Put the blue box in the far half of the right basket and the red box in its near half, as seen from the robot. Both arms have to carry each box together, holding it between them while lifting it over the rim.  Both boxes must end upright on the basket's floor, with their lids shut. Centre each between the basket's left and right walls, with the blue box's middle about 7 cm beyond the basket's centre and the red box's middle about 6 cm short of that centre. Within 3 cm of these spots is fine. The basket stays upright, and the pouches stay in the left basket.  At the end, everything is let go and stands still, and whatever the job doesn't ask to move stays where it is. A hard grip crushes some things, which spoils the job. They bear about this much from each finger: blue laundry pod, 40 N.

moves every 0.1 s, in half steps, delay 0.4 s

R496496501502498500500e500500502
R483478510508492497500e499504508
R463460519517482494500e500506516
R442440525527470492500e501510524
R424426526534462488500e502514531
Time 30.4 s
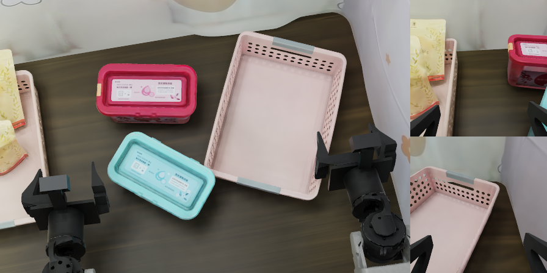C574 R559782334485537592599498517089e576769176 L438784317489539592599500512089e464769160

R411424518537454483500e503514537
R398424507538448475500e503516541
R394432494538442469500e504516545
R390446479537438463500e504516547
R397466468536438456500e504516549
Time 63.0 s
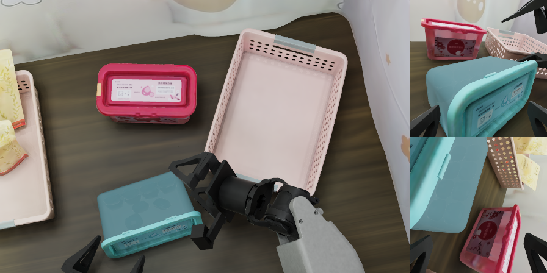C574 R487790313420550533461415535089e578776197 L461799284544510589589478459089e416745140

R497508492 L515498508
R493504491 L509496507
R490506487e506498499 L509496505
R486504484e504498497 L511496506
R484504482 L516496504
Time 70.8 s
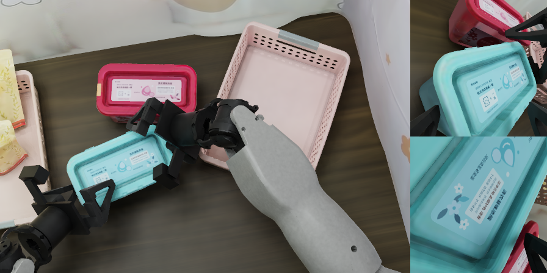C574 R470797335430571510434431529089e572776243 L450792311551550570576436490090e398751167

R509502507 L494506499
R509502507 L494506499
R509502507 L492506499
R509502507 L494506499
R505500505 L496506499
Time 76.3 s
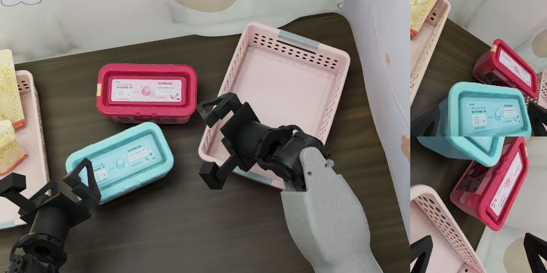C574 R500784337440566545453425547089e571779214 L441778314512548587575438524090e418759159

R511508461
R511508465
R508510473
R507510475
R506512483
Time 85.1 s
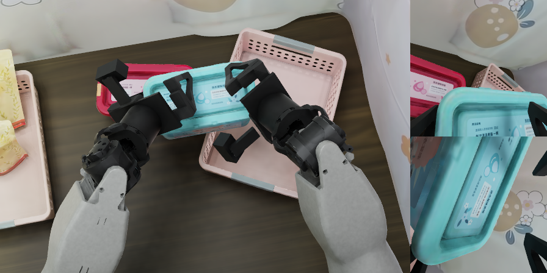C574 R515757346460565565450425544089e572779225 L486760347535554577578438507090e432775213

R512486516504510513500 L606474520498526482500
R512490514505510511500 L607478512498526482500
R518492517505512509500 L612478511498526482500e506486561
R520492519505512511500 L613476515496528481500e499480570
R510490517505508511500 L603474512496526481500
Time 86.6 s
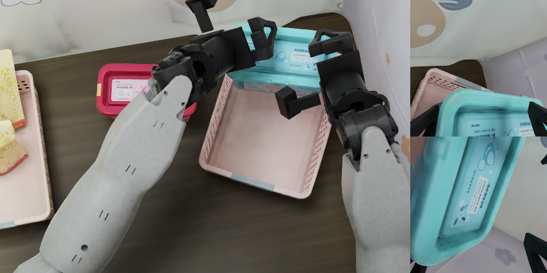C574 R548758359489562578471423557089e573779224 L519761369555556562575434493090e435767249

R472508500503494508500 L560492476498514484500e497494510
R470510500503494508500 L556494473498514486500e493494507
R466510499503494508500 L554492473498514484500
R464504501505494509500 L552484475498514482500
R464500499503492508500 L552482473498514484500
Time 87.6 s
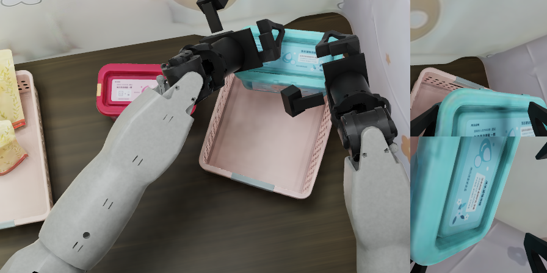C574 R552763361493561579473423557089e574779222 L523767371557556559574434491090e432764253

R464494499503492508500 L552480473500512484500
R464496499503492508500 L552480473500512484500
R464516499503492508500 L554498477500514486500
R466538499503492508500 L553518479498514486500
R466560499503492510500 L555540479498512486500
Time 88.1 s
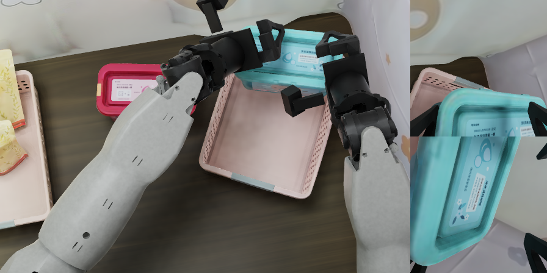C574 R552763361493561579473423557089e574779221 L523767371557556560574433491090e432764252

R466568498501492508500 L555548477498512486500
R466548498501494508500 L554530473498512484500
R466536498501494508500 L552524473496512485500
R466526501505494509500 L552520475498512486500
R466530501505492509500 L550524474498512486500
R466526499503494508500 L550520472498510486500
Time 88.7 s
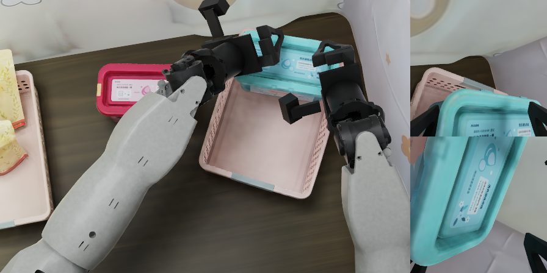C574 R552777361493562578473423558089e574779217 L524778372558556559574434490090e432765252

R464518499503494506500 L550514470498510486500
R466512499505494507500 L550508470498510486500
R466508499505492509500 L548504472498512488500
R466502499503492508500 L550500472498512488500
R466502501503494508500 L550500472498512486500
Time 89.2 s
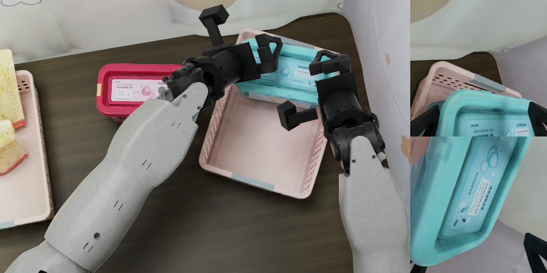C574 R552784361493562578473423558089e575779214 L524785373559555559574433490090e432765251

R466502501505494509500 L550500472498510486500
R466506501505494509500 L548502472498510488500
R466504499503494508500 L550500470498510488500
R466500498503494508500 L550496470498512488500
R466500498503494508500 L551496468498512488500
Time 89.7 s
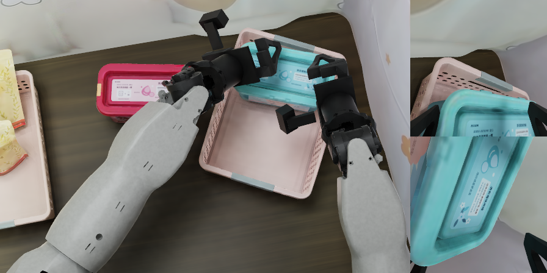C574 R552788361492561579473423558089e575779213 L524789373559555559573433490090e433766250

R466500498501494508500 L551498468496512487500
R466502498501494506500 L551498468496512487500
R466502498501494508500 L551498468496512487500
R466500498501494508500 L551496468496512487500
R466500498501494508500 L551496468496512487500
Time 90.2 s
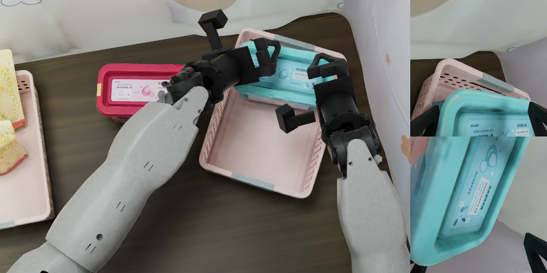C574 R552788362492560579473422557089e575779213 L524789373559555560573433490090e433766250

R466500498501494508500 L551498468496512487500
R480500495501496506500 L533498478497508492500
R495500493501496504500 L516500488499506494500
R505500491500498502500 L500502498498504498500
R517500492500500500500 L485504506500502500500
R514494484 L482498500
R509488477 L481492491
R508476457 L471482476
R506468442 L466472467
R490450440500496500500 L448456463498496500500
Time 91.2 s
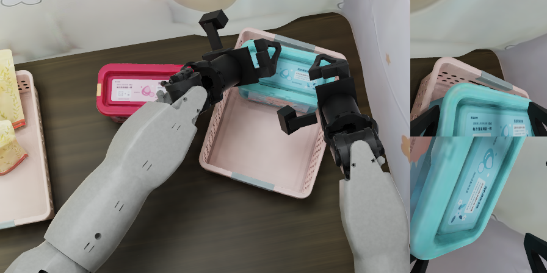C574 R553787361491560580473421556089e576778211 L524789373561554558572432488090e431765249

R473440446498490500500 L436442465498494500500
R450450467500484500500 L430448477503492496500
R434466483502480502500 L427466484504490497500e465502457
R435484489500480502500 L433486487500490498500e473504458
R437490492500480500500 L436504481500488498500
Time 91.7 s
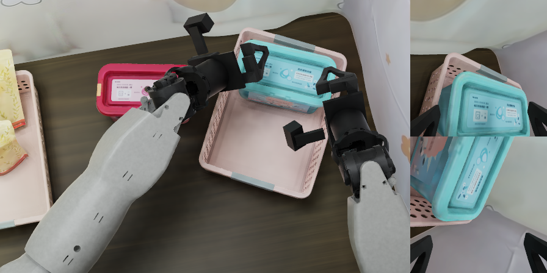C574 R553778350490560579472422556089e578778205 L516780367560554559573432489090e425765245

R432494493502478500500 L434508481500488498500
R429500491502478500500 L429510485501488496500
R431504491500478500500 L423510488503488496500
R429506491500478500500 L423510488503488496500
R430506493502478502500 L429512485502488498500
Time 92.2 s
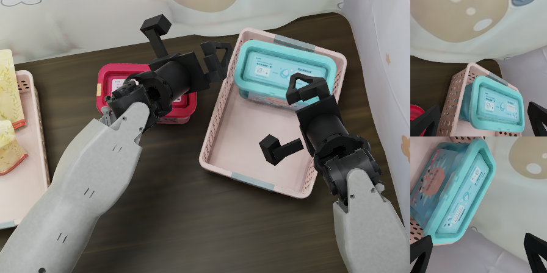C574 R537772346476560577464421550089e578778206 L500772365555551566572431493090e416765237

R430504493502478502500 L427514486502488498500
R430508493500478500500 L427512486502488498500
R430506493500478500500 L427512488502488498500
R430504493502478502500 L425512488503488496500e480494455
R434504493502480502500 L431512487503488496500e484496455
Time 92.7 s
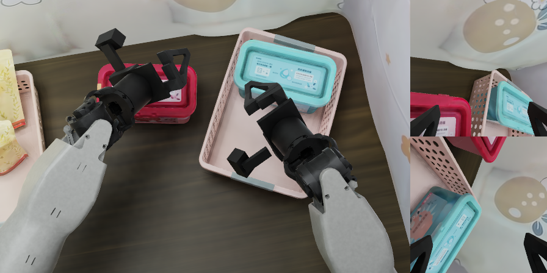C574 R517773343460559570454421540089e578778210 L480774362549548573571430499090e407763226

R442506494500482500500 L441514486502490498500
R466502498500490500500 L467512488
R474500501500492500500 L471508492500496500500
R472502496500490502500 L468502496502494498500
R468502496500490502500 L468500496502494498500
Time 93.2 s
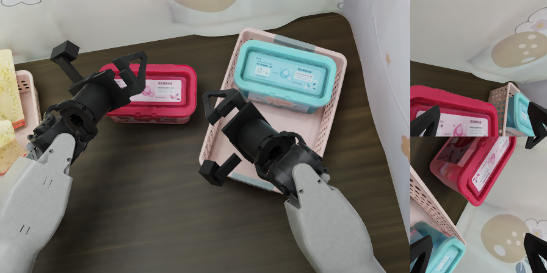C574 R502775341448559562448421532089e577779214 L464774361542546578570429504090e402761218

R474500497500492502500 L475506493500494498500
R478500499 L478506495
R488500500 L488502496
R488500498500496500500 L490502497
R486500498 L486502498502498498500
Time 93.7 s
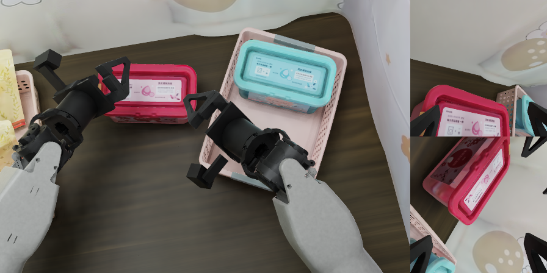C574 R495775340443559558446421527089e576779218 L457776359539545580570429506089e399760214

R482500498502496500500 L484504498
R482500498500496502500 L482504498500496498500
R488500498 L486504498
R494500501 L492502499
R496498499 L496502497
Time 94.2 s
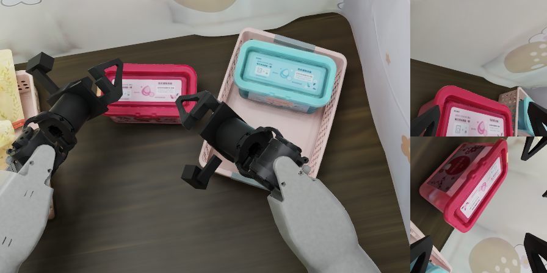C574 R492776339441559556445421525089e576779219 L454776358538544581570428506089e398759212

L496502497
L496502499
hold
hold
hold
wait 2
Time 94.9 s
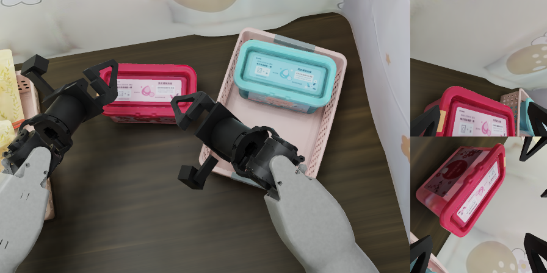C574 R490776339440558555445420524089e575779220 L452776358537544582569428507089e397759211

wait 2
R498516516 L505518509
R494530529 L510534517
R492540543 L511546526
R494538548 L519544527
R494532544 L512534530
R495528538 L509530525
R496522530 L507524521
R497518526 L510518517
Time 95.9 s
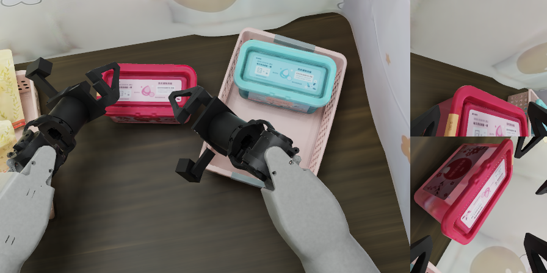C574 R488783345440558554445420525089e574779224 L453786361537545581569428508089e400761213

R494508517 L513508508
R489502511 L518498502
R479496507 L525496493
R473494505 L530496488
R479496505 L526498487
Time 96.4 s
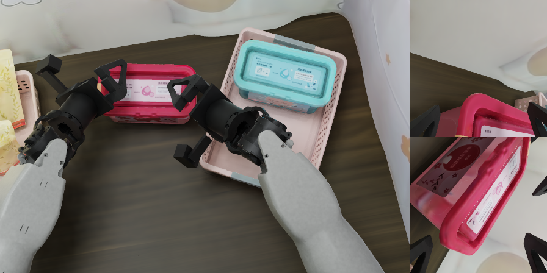C574 R488788352440559554445420525089e572779228 L454792365537545581569428508089e403763216

R483496504 L524500487
R482494502 L528500486
R478494499 L532498484
R474492499 L539498483
R470492496 L543498481501506496500
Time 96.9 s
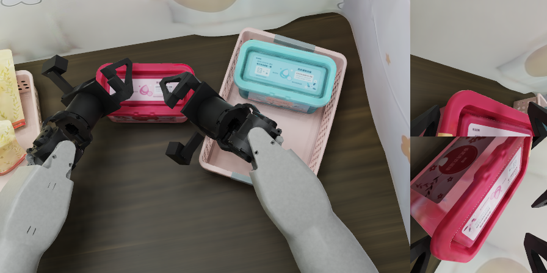C574 R484789353441559555444421525089e570779230 L456791364534544583570429509090e405763216

R466492496501496504500 L547498482501508496500
R469490494501494506500 L549498482499508494500
R471490492501494506500 L548498484499510492500
R473490492501494508500 L550496485499510492500
R473490490501494508500 L550496485499510492500
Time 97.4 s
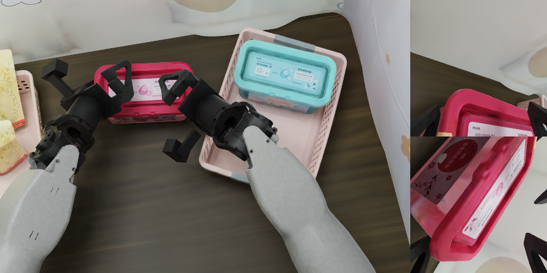C574 R484789354444561556442423526089e569779231 L455791363531545584572431511090e405764214

R471490490501494508500 L550496486499510492500
R471490490501494508500 L550496486501512492500
R473490490501494508500 L550498486501512492500
R473490490501494508500 L550496486499512492500
R473490490501494508500 L550496486499510490500
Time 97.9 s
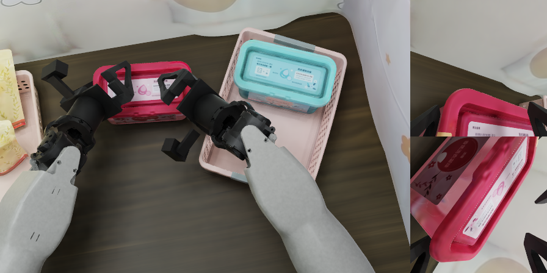C574 R484789354444561556442423526089e568779231 L455791363529545584572432512090e405764214

R471466490501494508500 L550474485499510490500
R471444490501494508500 L552452485499512490500
R469412492503494508500 L552422485501512492500
R462382497504494513500 L548402488503512492500
R462370499506494513500 L550396486501512492500
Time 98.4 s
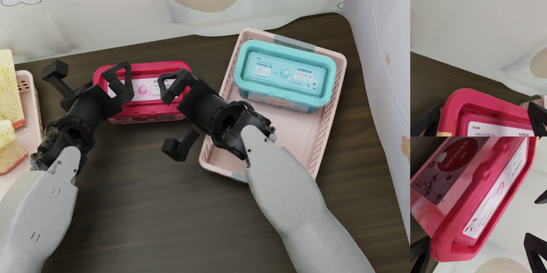C574 R484790354444562556442423527089e568778232 L455791363529546584572432512090e405763214

R460368501506494515500 L552396487501512490500
R473374492506498515500 L567400481501516490500
R484380486506500515500 L582404475499520490500
R505408474508506515500e507502495 L603430465495528489500e519508525
R522434471508510517500e522504475 L620452459493532489500e525512524
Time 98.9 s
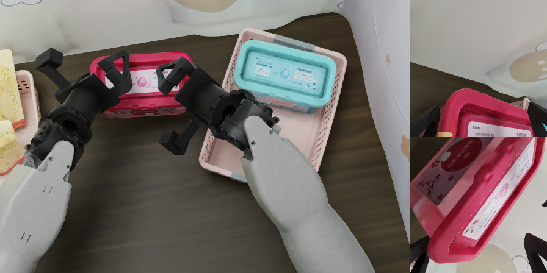C574 R484772354447564555440425529089e565778235 L456772362528547584572432514090e403762216

R518460470506508515500 L616468463494530485500
R523484467505508511500 L621480458494532485500
R525490461504510513500 L623482456494532487500
R521486466504508513500 L619482457494530487500
R525486467504510513500 L620474459494530485500
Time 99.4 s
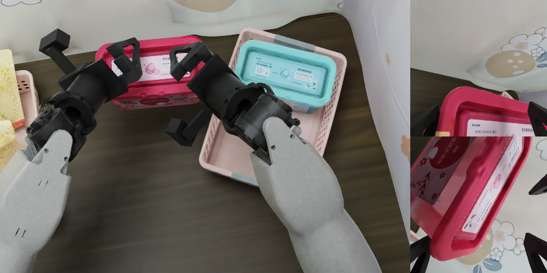C574 R494755351452560564446423532089e565778234 L466759359534551579574434511090e404762221

R527488465506512513500 L621474458494532485500
R522486469507510511500 L617472457496530483500
R523492467505510511500 L619474455496530483500
R527492465505512511500 L621476454494530485500
R524490469507510511500 L617474455494530485500e510498532
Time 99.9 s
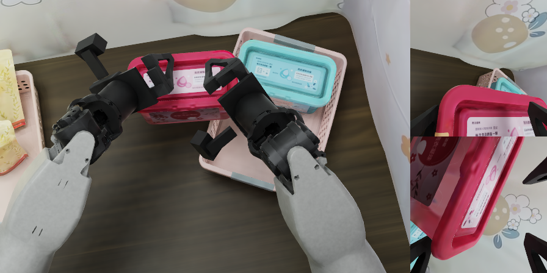C574 R506755346461559571451422539089e569779224 L478762354542557571576435508090e407763224

R524492469507512511500 L617472453496528485500e507494535
R527494467507514511500 L617470451496528485500
R518492472507510511500 L607470454496526483500
R520494472507512509500 L609472452494526483500
R520498472505512509500 L609476452494526485500e507492537
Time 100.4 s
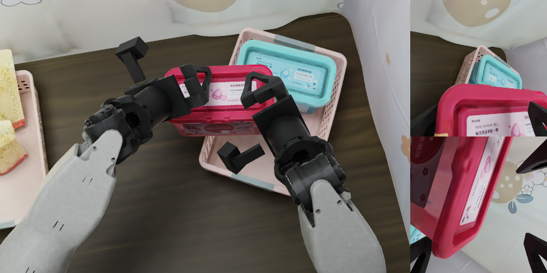C574 R522755340475556579460420545089e573778209 L494763348550562561577436502090e410764229

R520498474505512509500 L610478450494528485500e501486540
R505504480505506511500 L592480458496524483500
R488510486505500511500 L575482468498520484500
R488516486503498508500 L575490464498518484500e504496517
R487514488503498506500 L574492461498518486500e498492518
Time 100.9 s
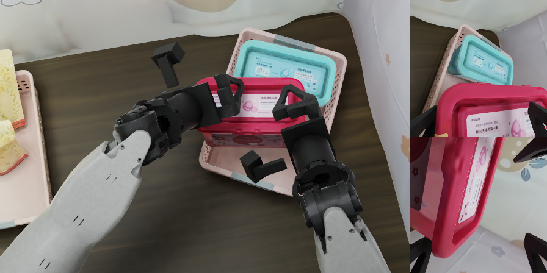C574 R537755334490553584469418549089e574777198 L508764343555565552578437498090e411763235

R481506493503496506500 L567486465498518484500
R472506496503494508500 L561478470498516482500
R472508498503492508500 L559484469498514482500
R472512496503492508500 L557490467498514484500e494494511
R472514496501492506500 L557490467498514484500e492490513
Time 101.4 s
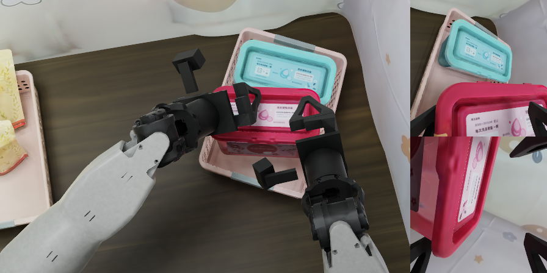C574 R541758331495552585473417549089e575775190 L512767342556566550578438496090e410761239

R468506498503492506500 L553484469498516484500
R466498499503490508500 L552472473498514482500
R468496498503490508500 L554472471498514482500
R468496498503490506500 L555472469498514482500
R468496498503490506500 L554472471498514484500
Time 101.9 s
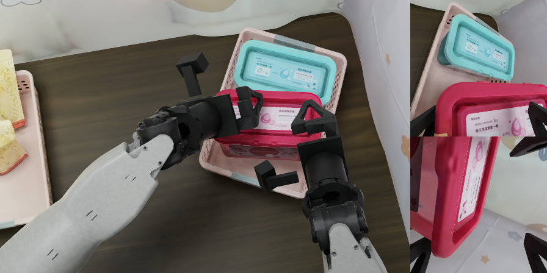C574 R541761331496552585474417549089e575774188 L513770341556566550578438495090e408759240

R468496498501490506500 L554472471498514484500
R468496498501490506500 L555474469498514484500
R468496498501490506500 L553474469498514484500
R468496498501490506500 L553474469496514483500
R468518498501490506500 L555490469496514483500
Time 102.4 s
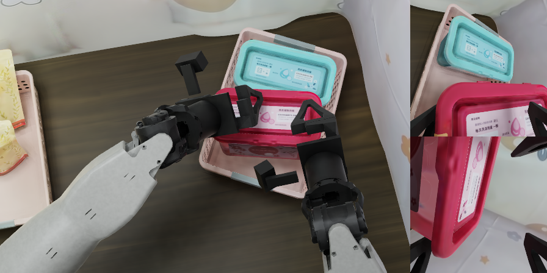C574 R541761331496552586474417549089e576774187 L513770342556566550578437495090e407759240

R468538498503490506500 L556504471498514484500
R471564494501492508500 L556522471498514484500
R473574490499492508500 L559528469498514484500
R471550492499492506500 L559514467496512483500
R470536496501492506500 L557514467496512483500
R471524502505492507500 L554512471498512484500
R470528500505490507500 L553518469498512486500
R472526498503492506500 L553520463496512485500
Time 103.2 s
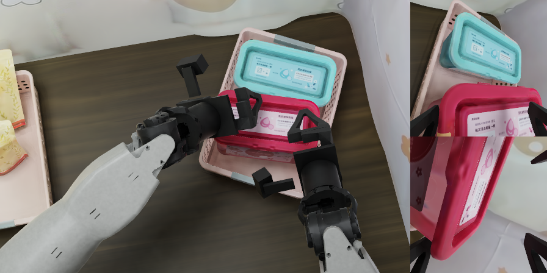C574 R541776330495553585474418550089e577772183 L513778343557566550578437494090e408760239

R474516501505492507500 L553512465496512485500
R471508502505492507500 L553506467496512485500
R471502502505492507500 L553502469496512485500
R473496503505492507500 L553496469496512485500
R473496503505492507500 L551498466498512486500
